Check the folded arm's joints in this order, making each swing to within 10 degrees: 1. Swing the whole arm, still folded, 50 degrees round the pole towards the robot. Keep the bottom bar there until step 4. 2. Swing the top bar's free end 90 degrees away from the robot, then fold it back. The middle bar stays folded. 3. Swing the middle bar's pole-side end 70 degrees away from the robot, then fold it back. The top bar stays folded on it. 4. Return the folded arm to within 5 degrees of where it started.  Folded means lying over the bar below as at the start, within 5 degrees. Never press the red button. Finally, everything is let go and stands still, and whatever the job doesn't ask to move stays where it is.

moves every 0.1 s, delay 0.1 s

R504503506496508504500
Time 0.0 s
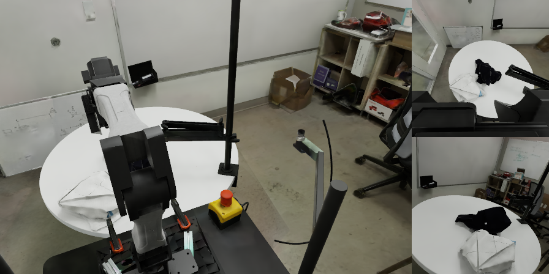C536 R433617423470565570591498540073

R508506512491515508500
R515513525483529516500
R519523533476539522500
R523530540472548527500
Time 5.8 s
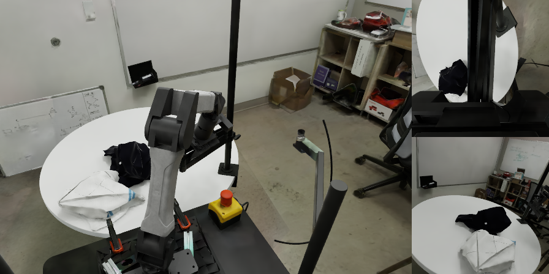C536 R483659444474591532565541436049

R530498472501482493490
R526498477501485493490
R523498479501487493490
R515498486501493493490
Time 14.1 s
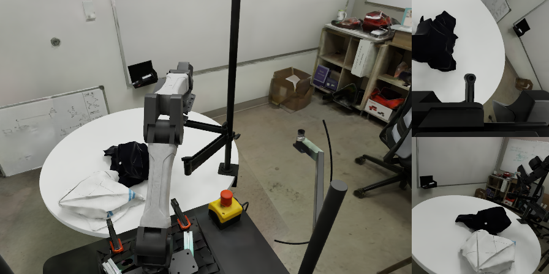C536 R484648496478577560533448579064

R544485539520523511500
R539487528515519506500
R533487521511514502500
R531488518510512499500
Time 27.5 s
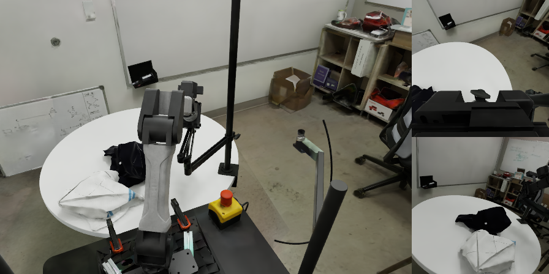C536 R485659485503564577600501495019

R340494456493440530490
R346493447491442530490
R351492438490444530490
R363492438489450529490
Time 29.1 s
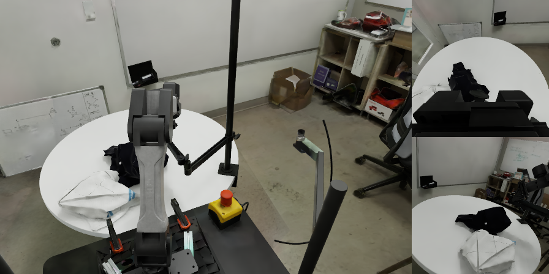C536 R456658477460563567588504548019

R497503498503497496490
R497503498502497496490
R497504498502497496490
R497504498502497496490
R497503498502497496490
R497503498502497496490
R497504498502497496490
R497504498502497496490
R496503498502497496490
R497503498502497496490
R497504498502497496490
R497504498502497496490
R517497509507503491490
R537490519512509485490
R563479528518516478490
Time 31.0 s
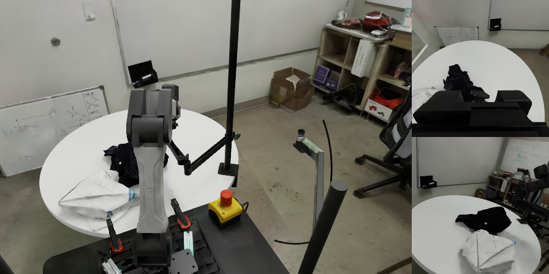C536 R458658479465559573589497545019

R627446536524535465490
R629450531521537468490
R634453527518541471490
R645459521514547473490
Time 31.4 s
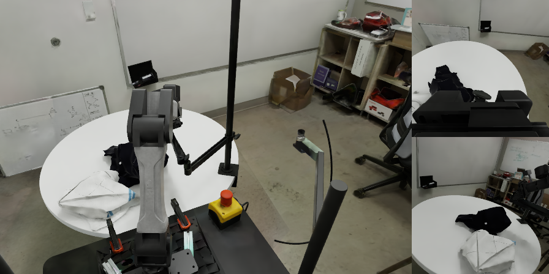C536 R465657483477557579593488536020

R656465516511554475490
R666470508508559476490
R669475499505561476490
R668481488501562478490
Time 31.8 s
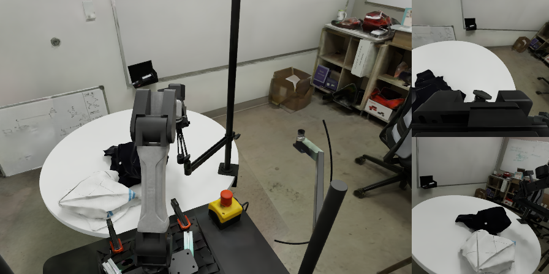C536 R476657486495558581598486516020

R668488477498562479490
R666491468496562479490
R663495460495560478490
R658498449493559477490
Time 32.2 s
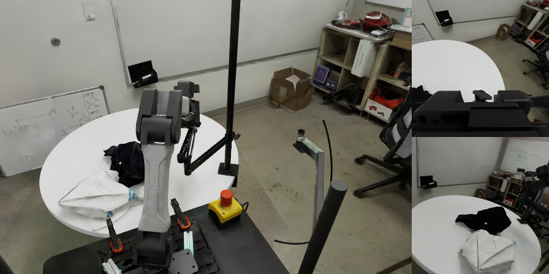C536 R490658485516562576599489488020

R655501439491558477490
R652504425488559476490
R649507413485560476490
R643509402482560476490
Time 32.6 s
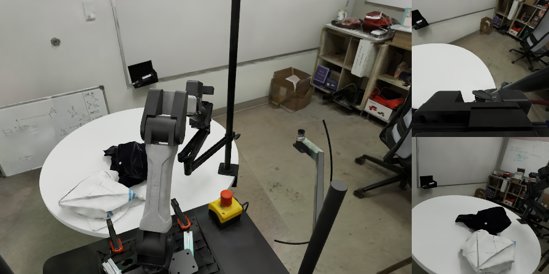C536 R503658482534564569593490464020

R636510394479558476490
R625509395478553476490
R614510397477547477490
R603510402476540477490
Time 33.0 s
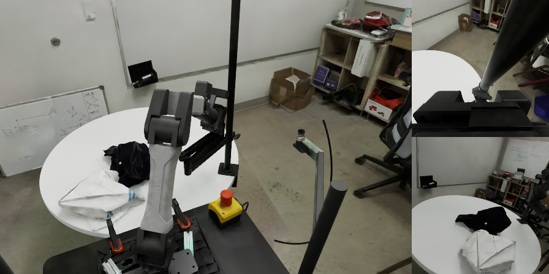C536 R515659475550565557580491441019

R596510406476536477490
R592510410475533478490
R589510412475531478490
R579510424478526481490
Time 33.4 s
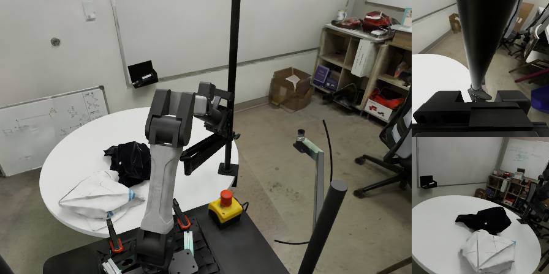C536 R518659473555565553575491434019

R570510435482523483490
R553510453488516488490
R536509471494510492490
R519507484499504497490
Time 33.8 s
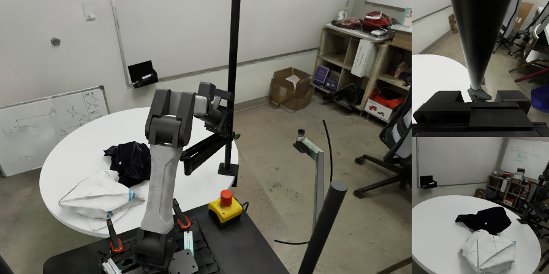C536 R518659472555564554574492434019

R502505498503498501490
R497504502503496502490
R492502506504495503490
R492502505503495502490
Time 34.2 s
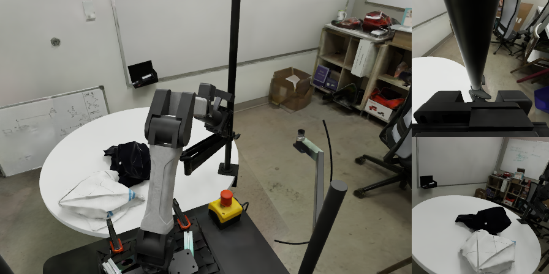C536 R518658473555563555574495433019

R493502505503495502490
R493502505502495502490
R493502505502495502490
R493502505502495502490
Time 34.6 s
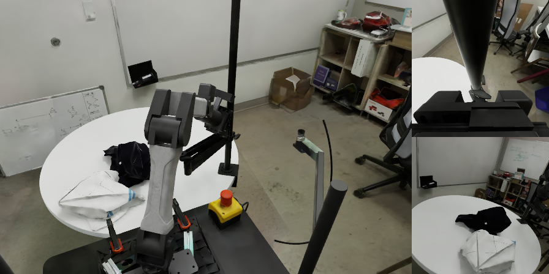C536 R518658473555562556574495433019

R493502505502495502490
R493502505502495502490
R493502505502495502490
R493502505502495502490
R493502505502495502490
R493502505502495502490
R493502505502495502490
R493502505502495502490
R493502505502495502531
R493502505502495502531
R493502505502495502528
R493503501501500502507
R494502500501503501500
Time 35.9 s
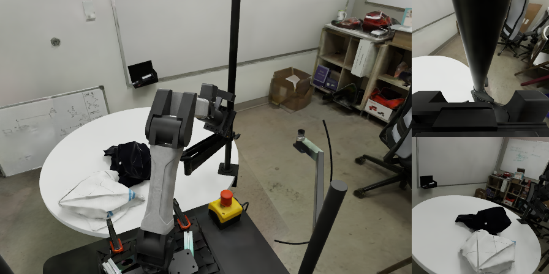C536 R518659474549563560579497439052

R496501500501504500500
R498500499501504500500
R499499499501504500500
R500498500501503500500
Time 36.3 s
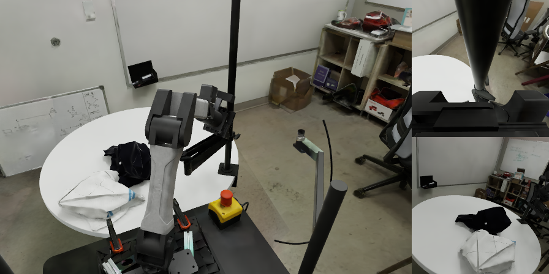C536 R517660474549563560579498438051

R500486496501503500500
R499474493501503499500
R497459489501503499500
R497441490504503499500
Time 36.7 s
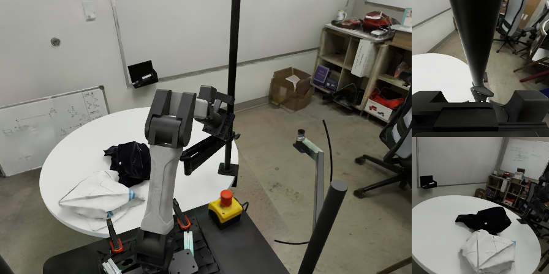C536 R516661471550566556577496436051

R495435490507499499500
R494436491508495498500
R485451478506486500500
R476471462501478502500
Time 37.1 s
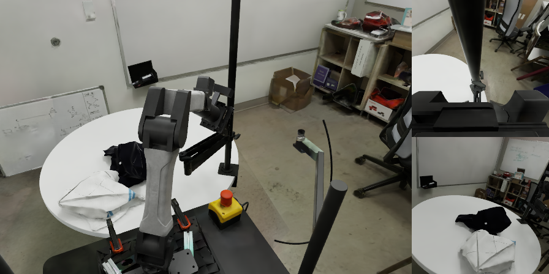C536 R514649466550566556576496436051

R464486445498467503500
R459489438500460502500
R458486434504456501500
R457483437508454500500
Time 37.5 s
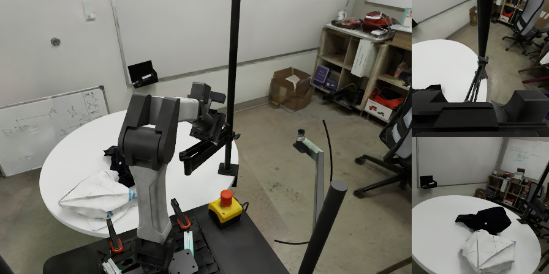C536 R503649446530570564591498459051

R460488448510458499500
R464495457511462498500
R470508469511469498500
R476517476510475498500
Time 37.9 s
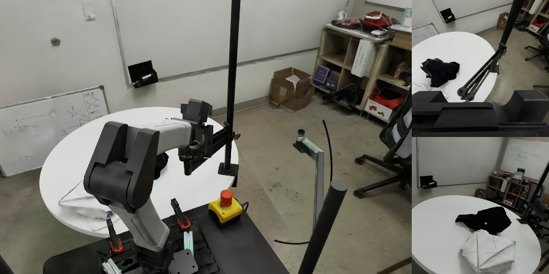C536 R492648427504566575600501493051

R481527485508482498500
R485535489506487499500
R489529497506491499500
R491524503505492500500
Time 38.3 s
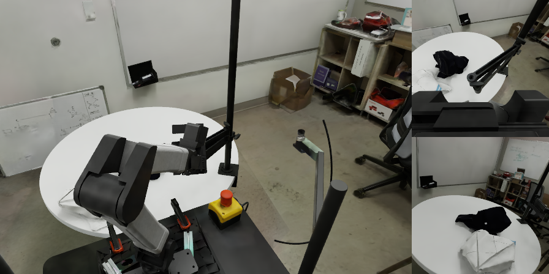C536 R486659423493559581600500509051

R491514518506492501500
R489507529508491502500
R487501529508491502500
R486496526508491503500
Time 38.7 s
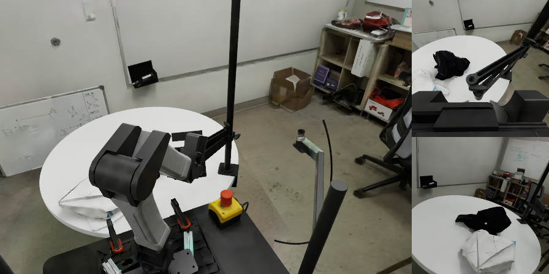C536 R485665429489552584599498514051

R479485524510490504500
R472477524511489505500
R462469524513486507500
R447460528517480508500
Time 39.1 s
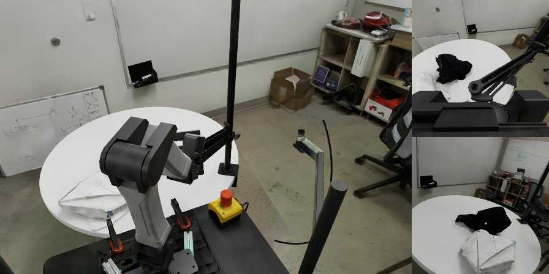C536 R483666433487548587599499516051

R441457529518478508500
R438454531519476508500
R436451541522479507500
R434448551524482506500
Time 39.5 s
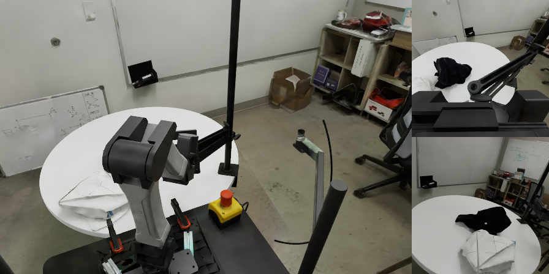C536 R480666437489545589599500512051

R435447566526488506500
R439445577526493506500
R445444588526497506500
R454444593527502506500
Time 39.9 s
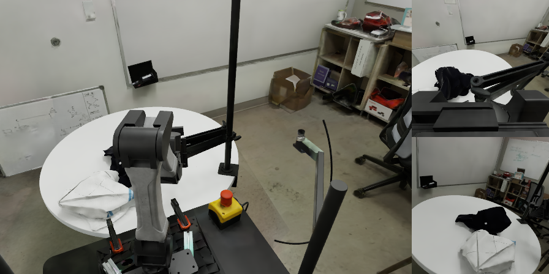C536 R469666450492535593600499509051

R469446593526505504500
R481447592525508503500
R491448579522507502500
R499450567520507501500
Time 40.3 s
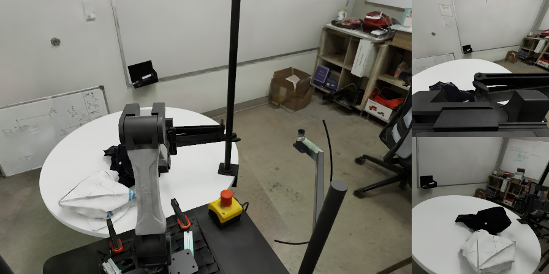C536 R461666471499524597600500502051

R502450552518505501500
R503450544517503501500
R504450536516501500500
R504451533516501500500
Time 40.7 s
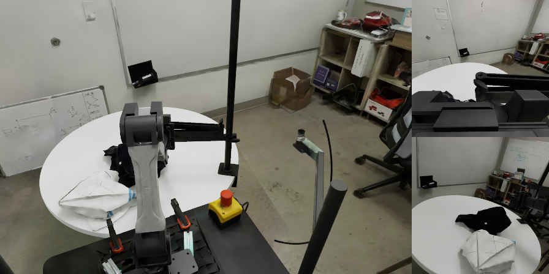C536 R459666479503521598600500497051

R503461519511500500500
R502471507506499499500
R501476494501499499500
R501481481497498499500
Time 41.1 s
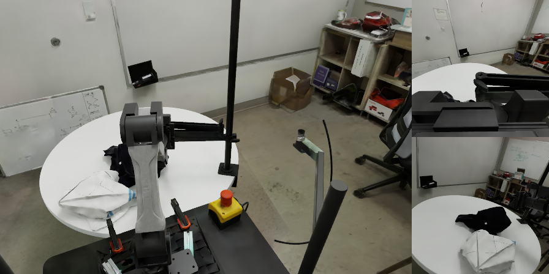C536 R459666479504521598600500496051

R500476473494498499500
R499472473494498499500
R499454467492499500500
R499441460490499500500
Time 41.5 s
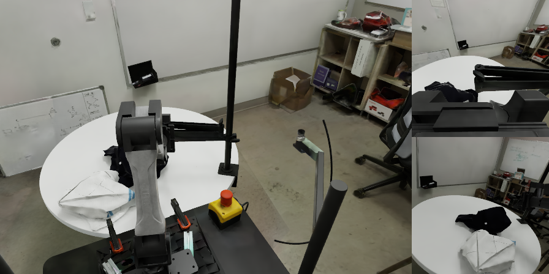C536 R461665468504535594600498497051

R497438466494499501500
R497443478499499502500
R498463492
R498473502504499501500
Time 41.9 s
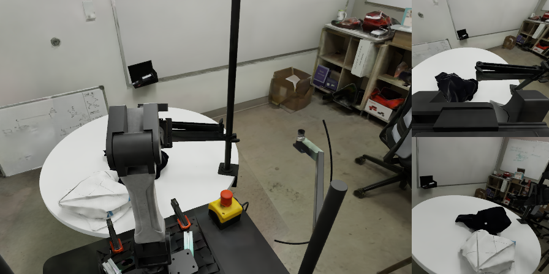C536 R460654454503548587600497497051

R497475507506499501500
R497475507506499501500
R497476507506499501500
R498476507506499501500
R498478506505499501500
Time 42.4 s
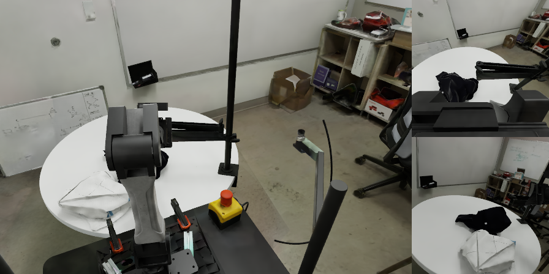C536 R460652454503548588600498497051

R498484504503499501500
R499494502
hold
R500503499
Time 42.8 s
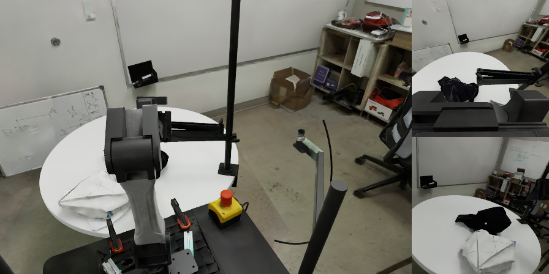C536 R460646456503544590600499497051

R500503499
R500502500
R500502500
hold
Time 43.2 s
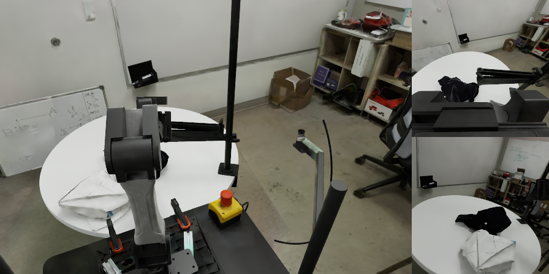C536 R460647456503545589600499498051

hold
hold
hold
hold
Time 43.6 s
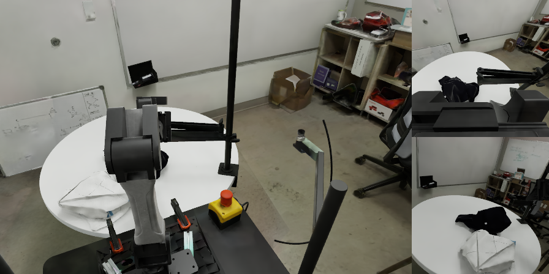C536 R460647455502545589600499498051

hold
hold
hold
hold
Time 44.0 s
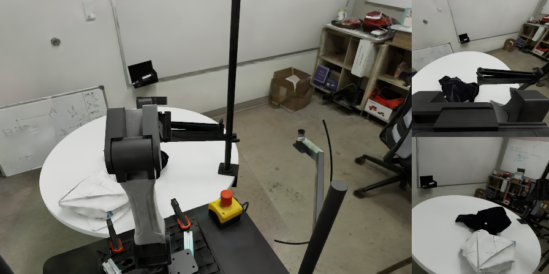C536 R460647456502545589600499498051

hold
hold
hold
hold
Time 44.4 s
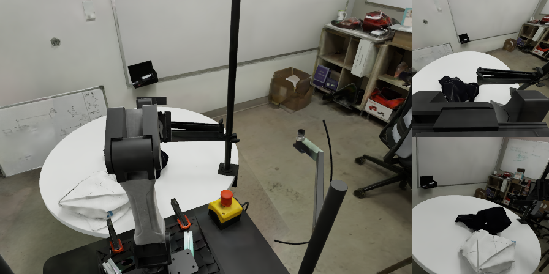C536 R460647456502545589600499498051

done
